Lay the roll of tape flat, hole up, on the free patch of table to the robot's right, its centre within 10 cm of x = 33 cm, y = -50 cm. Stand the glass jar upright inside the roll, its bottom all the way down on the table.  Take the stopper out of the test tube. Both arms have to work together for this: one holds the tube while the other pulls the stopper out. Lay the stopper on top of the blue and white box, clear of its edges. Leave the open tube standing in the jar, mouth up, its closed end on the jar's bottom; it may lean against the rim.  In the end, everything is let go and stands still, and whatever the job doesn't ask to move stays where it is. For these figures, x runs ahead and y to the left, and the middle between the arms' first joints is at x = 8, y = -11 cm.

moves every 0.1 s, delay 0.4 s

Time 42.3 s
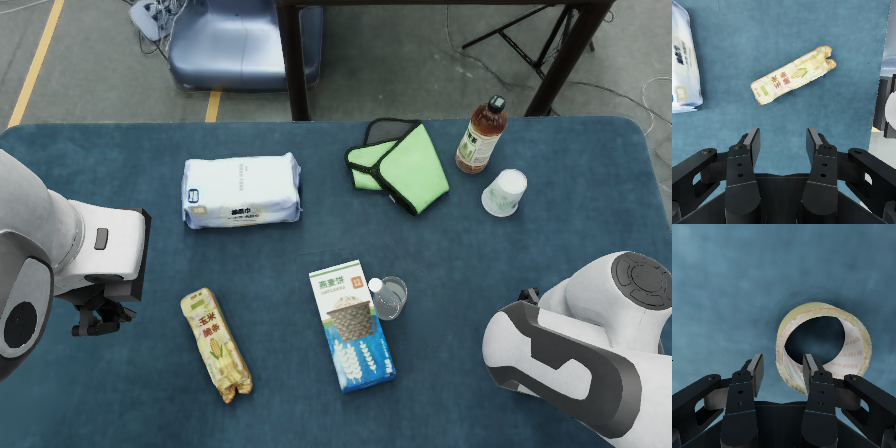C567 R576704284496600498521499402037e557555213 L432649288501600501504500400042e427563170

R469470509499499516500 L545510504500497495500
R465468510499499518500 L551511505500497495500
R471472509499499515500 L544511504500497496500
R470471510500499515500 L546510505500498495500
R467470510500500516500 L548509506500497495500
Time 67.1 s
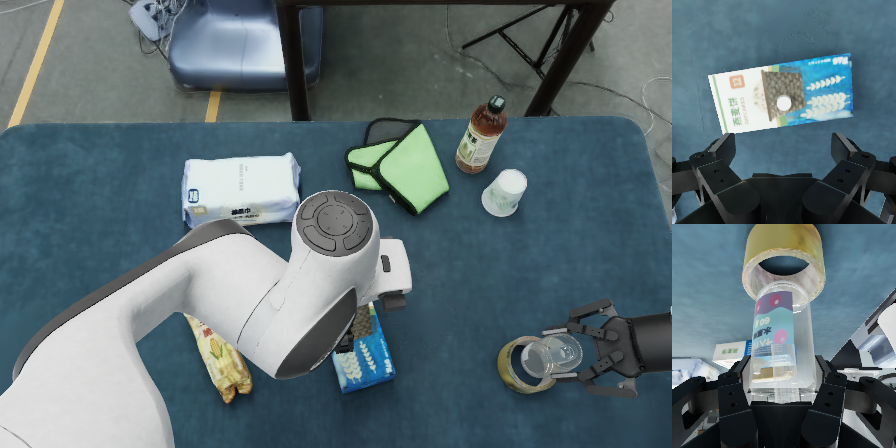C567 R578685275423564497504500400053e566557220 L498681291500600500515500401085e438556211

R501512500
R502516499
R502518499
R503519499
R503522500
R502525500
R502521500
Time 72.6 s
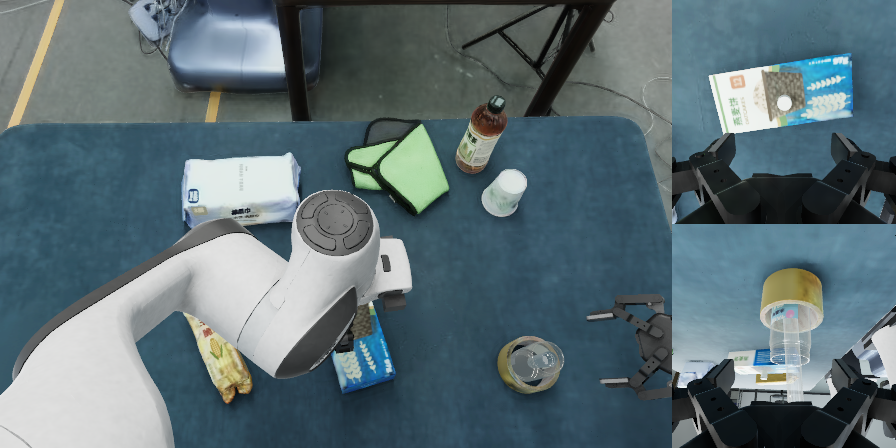C567 R594686277423564501503504400085e568561235 L498681291500600500515500401085e438556211

R502491498
R501494499
R500497499
hold
R499502499
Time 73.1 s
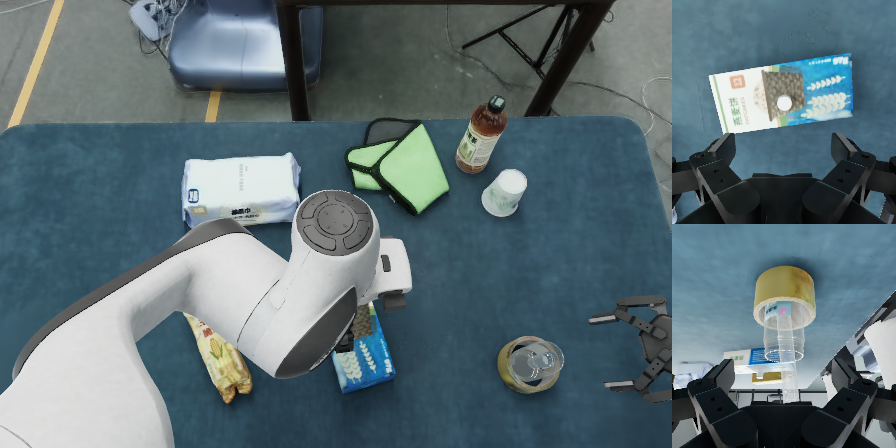C567 R594685276423564497504500400085e568561234 L498681291500600500515500401085e438556211

R499503499
R499503499
R499503499
R499503499
R499503499
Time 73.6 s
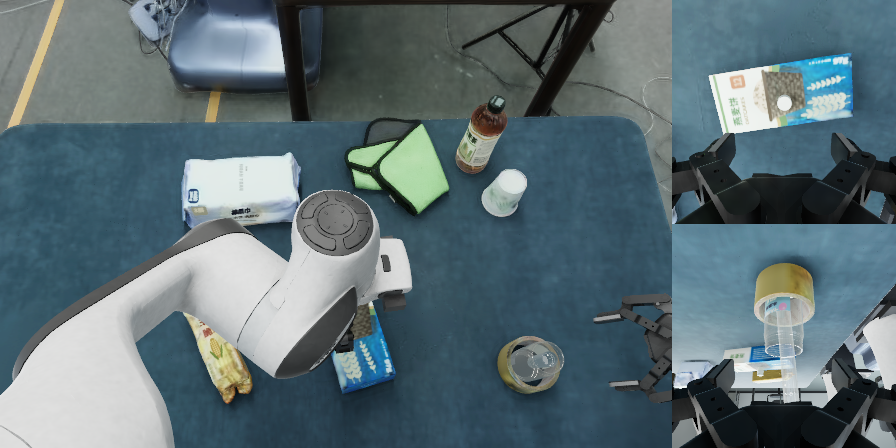C567 R595683276423564497504500400085e568560232 L498681291500600500515500401085e438556211

R499502499
R499502500
hold
hold
hold
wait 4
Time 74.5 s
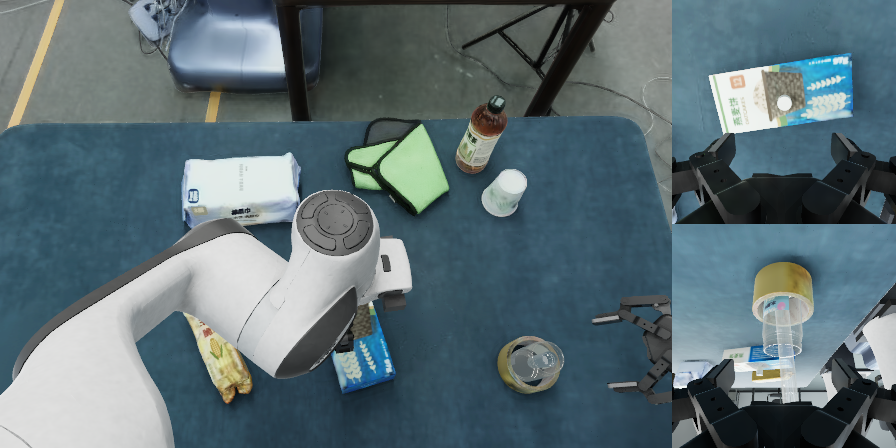C567 R595683275423564497504500400085e568560232 L498681291500600500515500401085e438556211

hold
hold
hold
hold
hold
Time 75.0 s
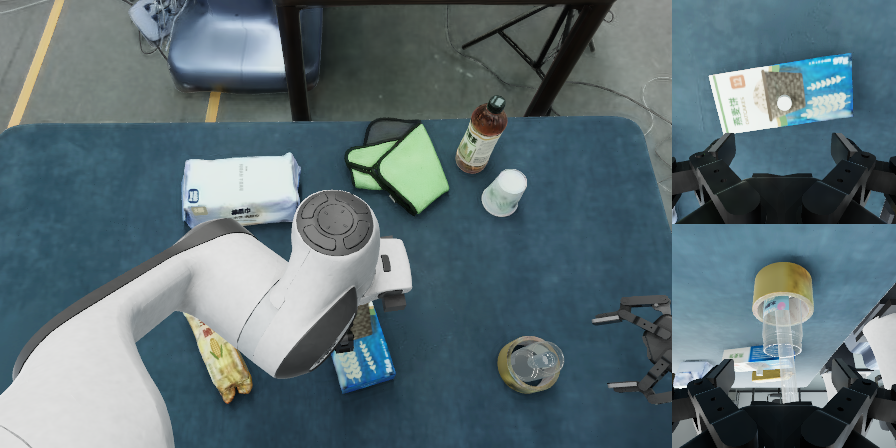C567 R595683275423564497504500400085e568560232 L498681291500600500515500401085e438556211

R501502501
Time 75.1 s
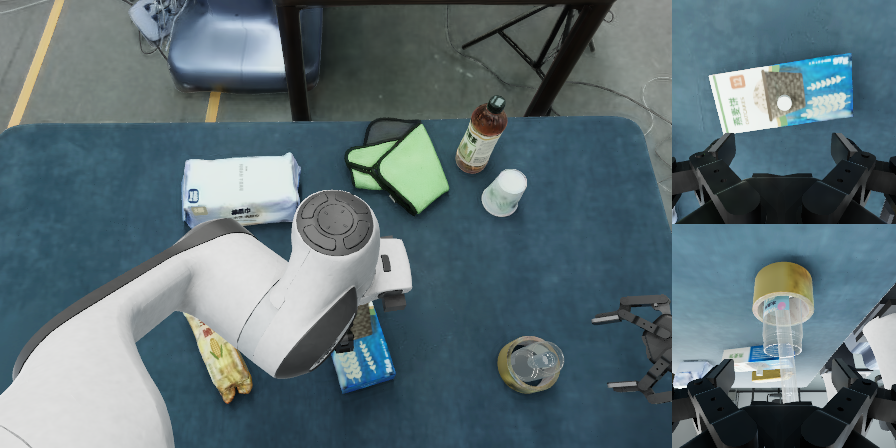C567 R594683275423564497504500400085e568560233 L498681291500600500515500401085e438556211

done
